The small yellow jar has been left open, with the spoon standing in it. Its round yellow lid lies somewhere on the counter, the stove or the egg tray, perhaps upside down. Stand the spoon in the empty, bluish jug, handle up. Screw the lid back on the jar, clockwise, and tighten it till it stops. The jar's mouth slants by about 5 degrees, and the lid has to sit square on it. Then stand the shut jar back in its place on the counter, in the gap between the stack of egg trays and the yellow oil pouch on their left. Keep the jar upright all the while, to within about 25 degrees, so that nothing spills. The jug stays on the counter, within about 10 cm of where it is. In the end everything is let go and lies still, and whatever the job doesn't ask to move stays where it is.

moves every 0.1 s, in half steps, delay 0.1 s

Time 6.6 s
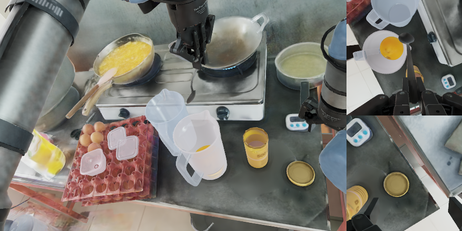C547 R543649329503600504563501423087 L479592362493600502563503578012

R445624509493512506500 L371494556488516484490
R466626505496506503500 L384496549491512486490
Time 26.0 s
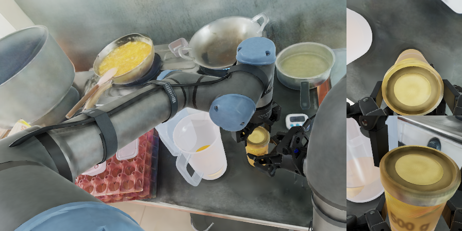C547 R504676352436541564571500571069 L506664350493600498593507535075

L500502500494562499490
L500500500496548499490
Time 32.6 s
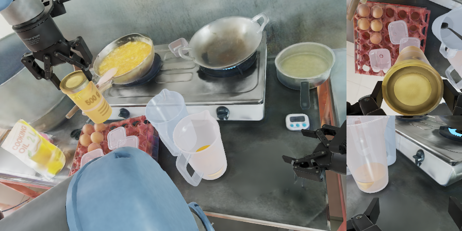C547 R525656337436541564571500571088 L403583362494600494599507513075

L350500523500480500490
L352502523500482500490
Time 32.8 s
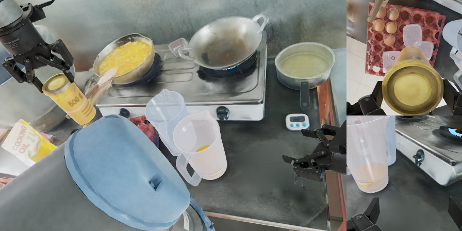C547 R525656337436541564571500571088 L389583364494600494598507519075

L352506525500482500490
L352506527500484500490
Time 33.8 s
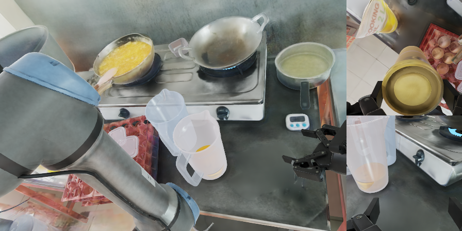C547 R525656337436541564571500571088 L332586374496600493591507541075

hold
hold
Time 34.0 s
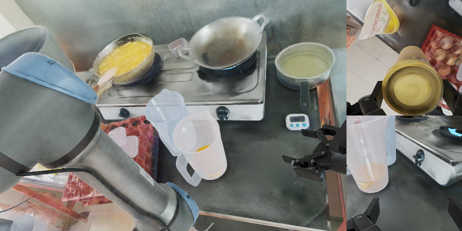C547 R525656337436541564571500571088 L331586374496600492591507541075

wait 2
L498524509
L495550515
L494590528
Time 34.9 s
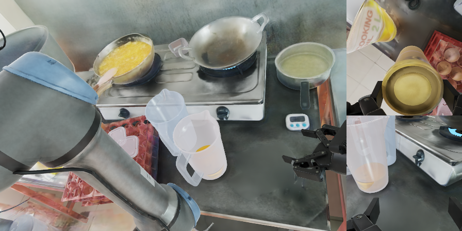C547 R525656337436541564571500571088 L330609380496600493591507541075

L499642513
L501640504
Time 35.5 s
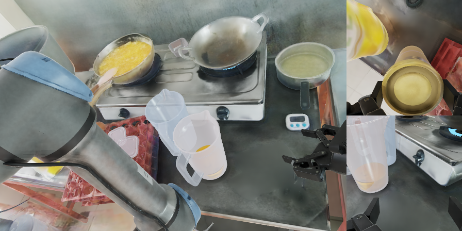C547 R525656337436541564571500571088 L329646382496600493591507541075

L502584500
L500556500
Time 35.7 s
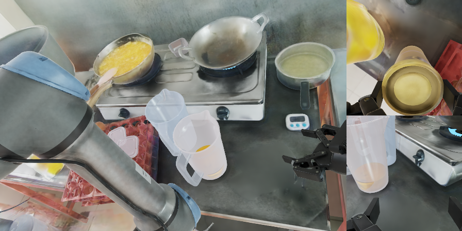C547 R525656337436541564571500571088 L329656382496600493591507541075

L500546500
L500530502
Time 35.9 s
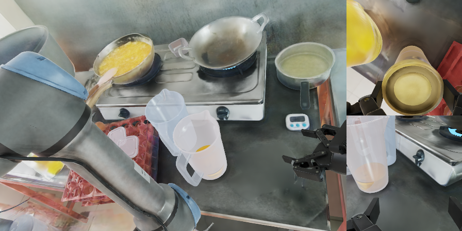C547 R525656337436541564571500571088 L329661382496600493591507541075

L500522500
L500512500500500500514
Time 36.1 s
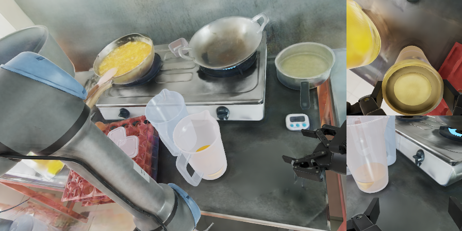C547 R525656337436541564571500571088 L329663382496600493591507541075

L502506500500500500513
L500504500500500500513
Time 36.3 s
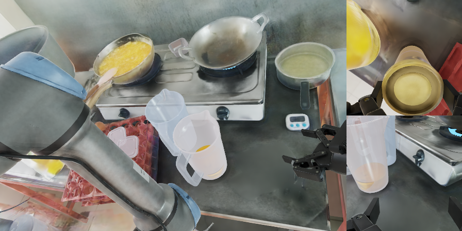C547 R525656337436541564571500571088 L329664382496600493591507541079

L500502500500500500505
hold
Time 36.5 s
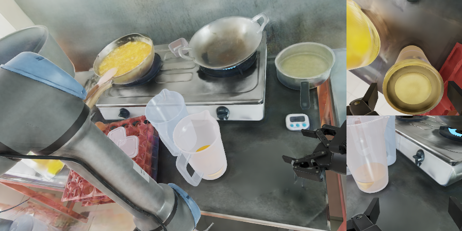C547 R525656337436541564571500571088 L329664382495600493591507541088

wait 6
L500482500
L500464500
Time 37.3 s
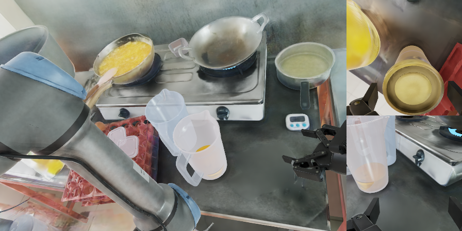C547 R525656337436541564571500571088 L329664382496600493591507541088

L500430500
L500410502
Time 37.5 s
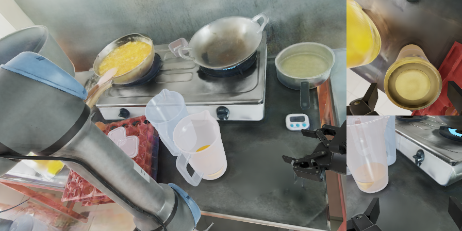C547 R525656337436541564571500571088 L330661382496600492591507541088

L500390502
L500382502
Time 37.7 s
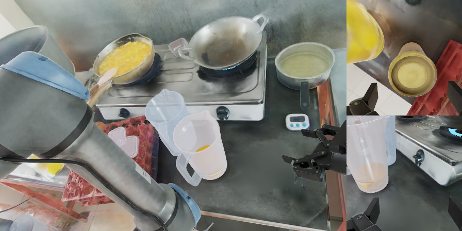C547 R525656337436541564571500571088 L330652382496600492591507541088

L500384500
L500392500
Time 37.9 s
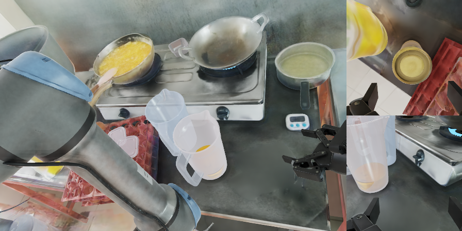C547 R525656337436541564571500571088 L330642382496600492591507541088

L500416500
L498432500
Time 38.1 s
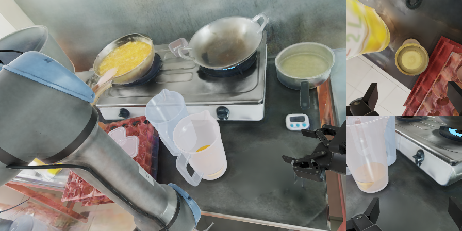C547 R525656337436541564571500571088 L330633382496600492591507541088

L500464500
L500482500
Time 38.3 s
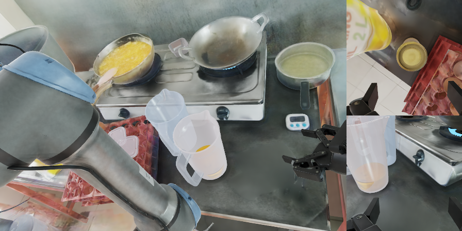C547 R525656337436541564571500571088 L330628382496600492591507541088

L500496500
hold
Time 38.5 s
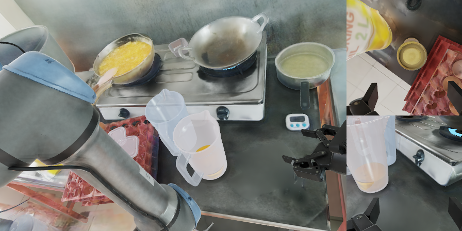C547 R525656337436541564571500571088 L329627382496600493591507541088

hold
hold
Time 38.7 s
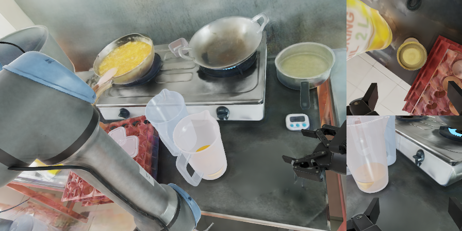C547 R525656337436541564571500571088 L329627382496600493591507541088

hold
hold
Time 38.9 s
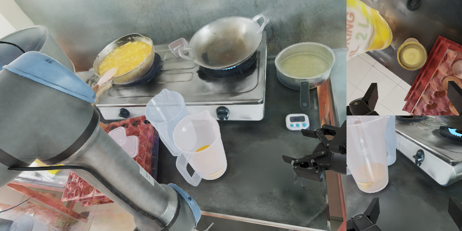C547 R525656337436541564571500571088 L329627382496600493591507541088

hold
hold
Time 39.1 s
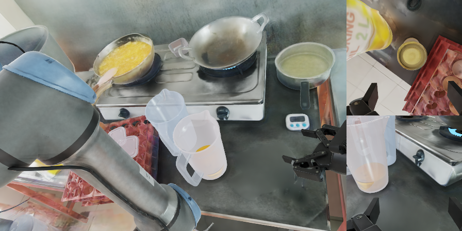C547 R525656337436541564571500571088 L329627382496600493591507541088

hold
hold
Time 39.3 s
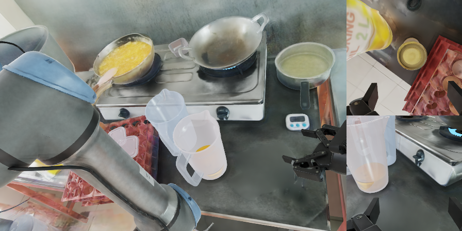C547 R525656337436541564571500571088 L329627382496600493591507541088

hold
hold
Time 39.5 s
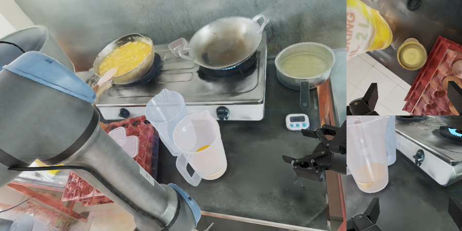C547 R525656337436541564571500571088 L329627382496600493591507541088

done
